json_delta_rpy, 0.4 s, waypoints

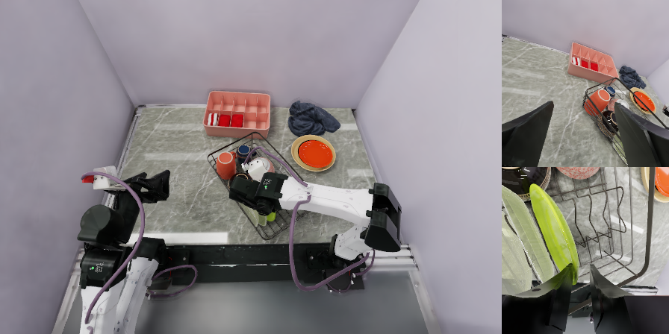R 174 -81 151, 58 -14 -80, 33 -86 39, 24. L 184 271 303, 99 -12 3, -12 -90 41, 86. Camera -126 10 857, 51 -2 -86, -1 -100 2

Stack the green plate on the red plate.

{"right": {"position": {"x": 1.8, "y": 5.6, "z": -3.9}, "rotation": {"roll": 1.1, "pitch": 0.2, "yaw": 1.0}, "grip": 0.26}, "left": {"rotation": {"roll": 0.1, "pitch": -0.1, "yaw": 0.0}}}
